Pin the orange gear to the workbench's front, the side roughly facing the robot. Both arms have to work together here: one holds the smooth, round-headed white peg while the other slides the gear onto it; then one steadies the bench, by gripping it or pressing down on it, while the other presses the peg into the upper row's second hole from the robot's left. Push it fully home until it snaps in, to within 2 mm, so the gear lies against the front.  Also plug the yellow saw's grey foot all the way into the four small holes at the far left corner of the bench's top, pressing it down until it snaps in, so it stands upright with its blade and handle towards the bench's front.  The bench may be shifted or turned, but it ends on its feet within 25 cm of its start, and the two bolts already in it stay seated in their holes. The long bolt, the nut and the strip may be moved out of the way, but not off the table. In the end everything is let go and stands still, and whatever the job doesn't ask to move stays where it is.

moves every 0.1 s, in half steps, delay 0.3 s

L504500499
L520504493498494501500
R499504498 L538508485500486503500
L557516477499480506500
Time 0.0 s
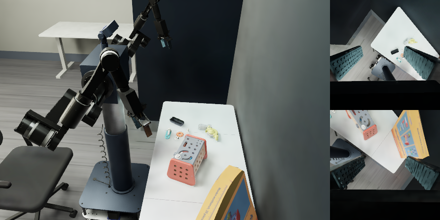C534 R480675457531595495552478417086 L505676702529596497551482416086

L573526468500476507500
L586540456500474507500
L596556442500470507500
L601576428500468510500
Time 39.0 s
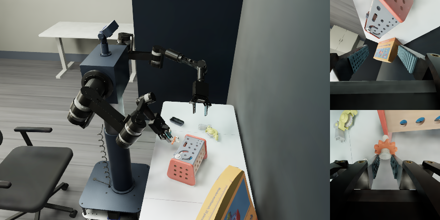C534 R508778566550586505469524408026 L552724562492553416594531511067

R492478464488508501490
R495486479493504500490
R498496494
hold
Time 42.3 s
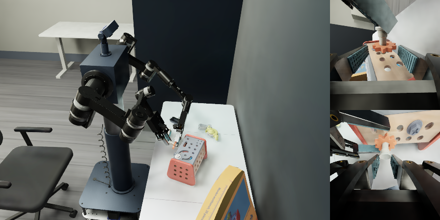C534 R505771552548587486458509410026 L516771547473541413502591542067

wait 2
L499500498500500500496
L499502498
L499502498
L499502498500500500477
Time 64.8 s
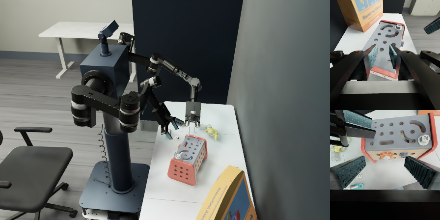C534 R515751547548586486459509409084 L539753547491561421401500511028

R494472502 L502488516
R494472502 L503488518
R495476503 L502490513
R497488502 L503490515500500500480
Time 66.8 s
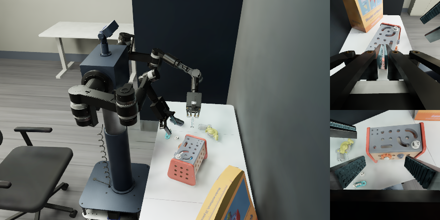C534 R513742547548586486458509410084 L541743559491561422401500512005

L501496504
L501498504
L501498504
L501496504
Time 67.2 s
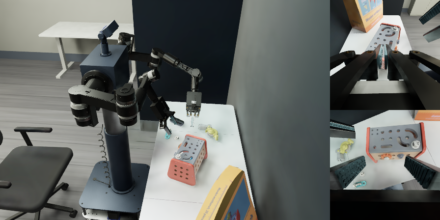C534 R513742547548586486458509410084 L541743560491561422401500512005

L501496504
L500498503
L500498503
L502496503
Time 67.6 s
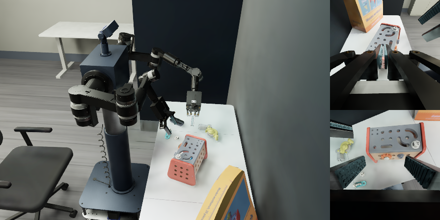C534 R513742547548586486458509410084 L541742561491561422401500512005

L501498502
hold
hold
hold
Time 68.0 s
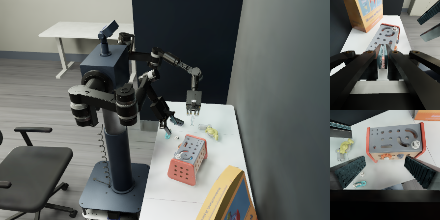C534 R513742547548586486458509410084 L541741561490561422401500512005

L500504500
L497518500495500503500
L493536497489502505500
L492552499482502506500
L492564503479498505500
L494576509480494507500
L493586515479492505500
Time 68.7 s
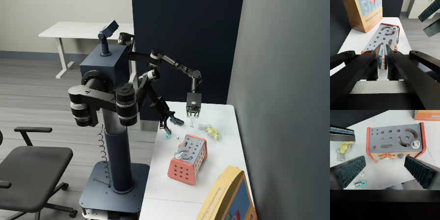C534 R513742547548586486458509410084 L540746562489556418401499513005

L496592522481490504500
L498594528485488503500
L496592530488486501500
L495582531492486499500
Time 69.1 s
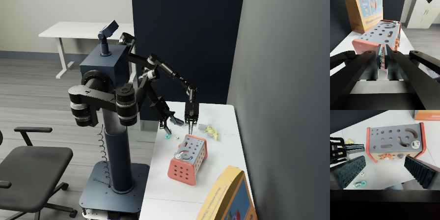C534 R513742547548586486458509410084 L539763564491542410400499510005

L496562525494490499500
L496540518498494501500
L497514507
hold
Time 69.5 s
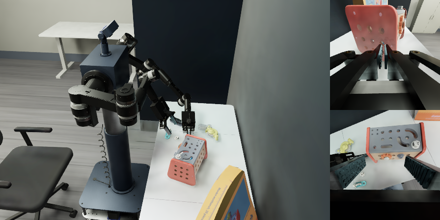C534 R513742547548586486458509410084 L539781570499535406400500501005

hold
hold
hold
R502500489502498503500 L495500489
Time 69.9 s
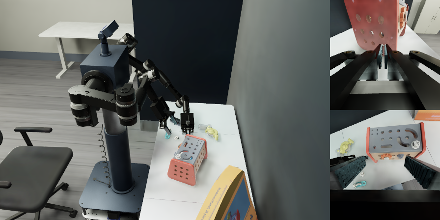C534 R513742547548586486458509410084 L538784571501534406400499499005

R507498478506496505500 L492500479
R508498473509496506500 L491500477
R505498477508496504500 L491500480
R505498477508496504500 L490502485
R508498473509496506500 L486502488497500500500
R508498473509496506500 L487500489
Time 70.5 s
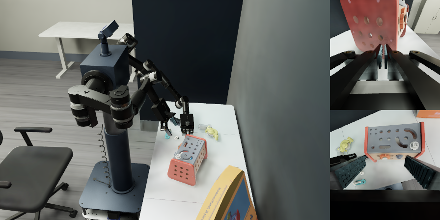C534 R514742543546589491460511409084 L538784568501534406400500499005

R505498477505496504500 L491500491
R505498477508496504500 L484500492497500500500
R506498474509496506500 L477500489
R506498471509498506500 L479502491496500501500
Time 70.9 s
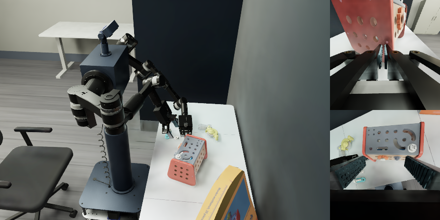C534 R515742538542591498464515408084 L535784565501533406400500499005

R507498478508498504500 L483502493
R507498478507498503500 L481500491497496502500
R507498478505496504500 L476500487496496501500
R505498477506496505500 L476502490497496500500
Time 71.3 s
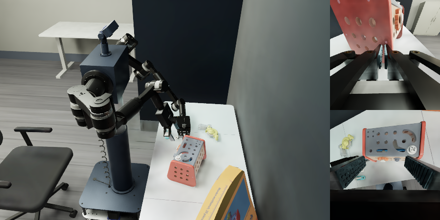C534 R516741533539592505466520408084 L531784563502531405400500498005

R504498478508496504500 L476502487497496500500
R504498482507498503500 L481502491
R506500484505498504500 L483500490498496501500
R504500482506496505500 L478500486497494500500
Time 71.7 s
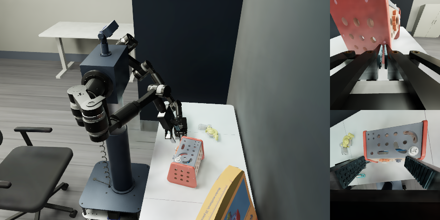C534 R517741529536593511469523408084 L526784560504528404400501496005

R505498479508498504500 L475500486496494501500
R505498479507498503500 L478500486497494502500
R504498482505498504500 L479502488498494501500
R505498479506496505500 L480502485497494500500
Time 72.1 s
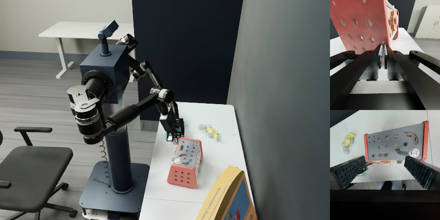C534 R518740525533593516471526408084 L522784558507526404400501493005

R507498478506496505500 L478500483
R507500478508498504500 L478500483498494501500
R505500479508496504500 L478502483497494500500
R503498483505498504500 L485500489
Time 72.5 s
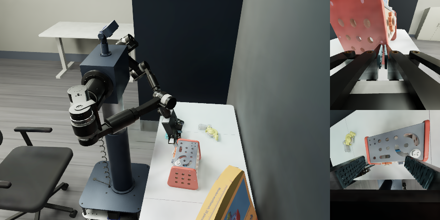C534 R519740521529593521473530408084 L518784555511524404401501489005

R503498483505498504500 L484500487498494501500
R503498480505496504500 L480500482498492501500
R505498479508496504500 L480500482497494502500
R505498479508496504500 L482502481497494500500
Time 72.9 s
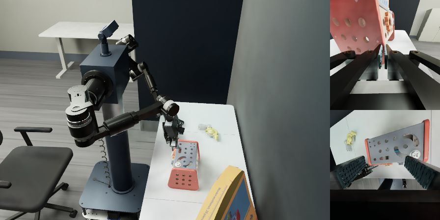C534 R520739517526593527475533409084 L514784552515523404401501485005

R504500482505498504500 L484502484
R503500483505498504500 L484500484497496502500
R504500482506496505500 L482500481498494501500
R505498479506496505500 L481500479498492501500
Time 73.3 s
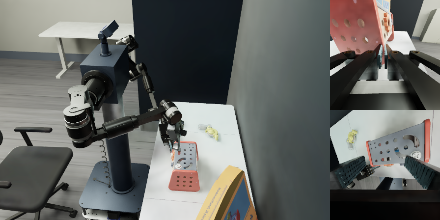C534 R522739513523592532477537410084 L510784548519521404402501480005

R503498480506496505500 L482500478498492501500
R503498483505498504500 L483500480497494502500
R506500484507498503500 L484500482497494502500
R504500482507496503500 L484500482
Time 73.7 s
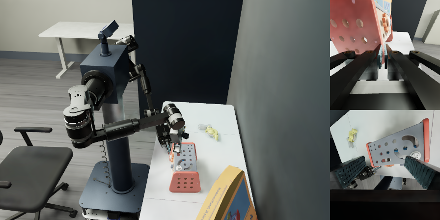C534 R523738508519591537478540411084 L506784544524520405403501476005

R503498483505498504500 L488500484498496501500
R502498486505498504500 L490500485497494500500
R504500488505496504500 L488498484
R502500489 L491500487498496501500
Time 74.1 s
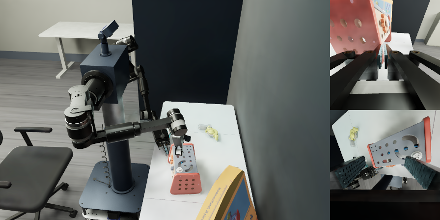C534 R524738505516590541479544412084 L503784540527518406404501472005

R501500492501498502500 L493500490
R501500492504498502500 L493500490
R501500492 L493500490500496500500
R501500492501498502500 L494500492
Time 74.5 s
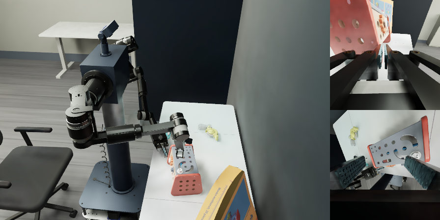C534 R524738502513589544480546413084 L501784537530517406405501469005

R503498493502498503500 L494500492
R503498493 L494500492498498501500
R501500494503498500500 L495502493
R501500494 L497500495
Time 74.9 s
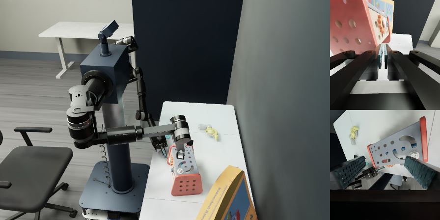C534 R525738500511588546480547414084 L500784535532517407405501467005

R501500494 L497500495500498500500
R499500496 L497500495
R500500497501500502500 L497500495
R502500496 L499500496499498498500
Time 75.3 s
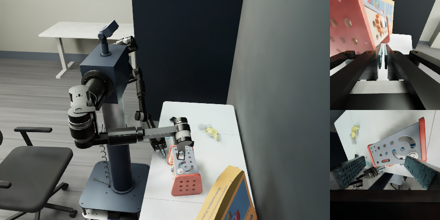C534 R525738499510588547481548415084 L499784534533516407406500466005

R502500496503498500500 L499500496
R500500497 L497500495
R499500496 L497500495
R499500496 L498500497
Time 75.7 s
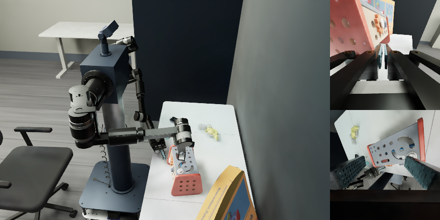C534 R525738498510587548481549415084 L498784533534516407406500465005

R502500496501498502500 L498500497500498500500
R502500496 L497500495
L497500495
R500500497501500502500 L498500497
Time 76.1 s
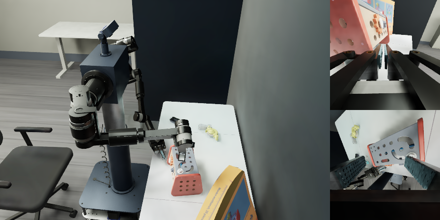C534 R525738497509587549481549415084 L498784532535516408406501465005

hold
hold
hold
hold
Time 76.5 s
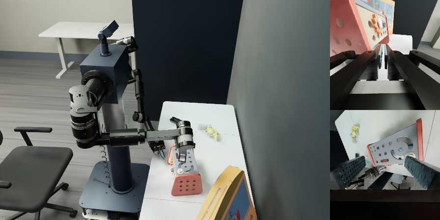C534 R525738497508587549481550415084 L497784531535516408407500464005

hold
R501496494502498499460 L503494510
R505492489500498497460 L503490522
R506492488499498498460 L506490525
R505492489500498500460 L506492525
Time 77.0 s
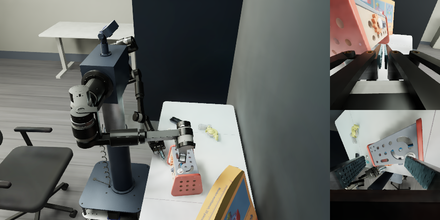C534 R525737497508586550481550416079 L497784531535516408407500464005

R506492488502498499474 L506490525
R505492489500498497488 L504490527502500499500
R503494490 L503492522
R505494489499498498500 L506490523502502499500
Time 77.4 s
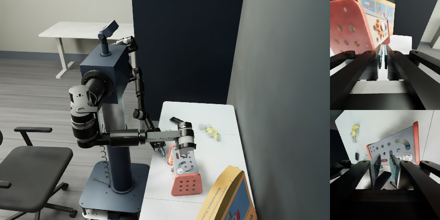C534 R526737494507586550483550415014 L498782536535515408407500464005

R505492489 L507488524
R506492491502498499500 L509488526
R506492491 L507488524
R505494489499498498500 L507488524
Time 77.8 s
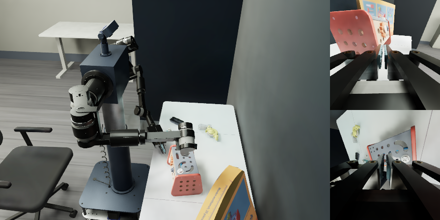C534 R527735492508586550485551415005 L499779541535516408406501465005

R505494489 L507488524502502499500
R505492489500498497500 L507488524
R503494493 L505494514
R503494493 L505492514500500500526
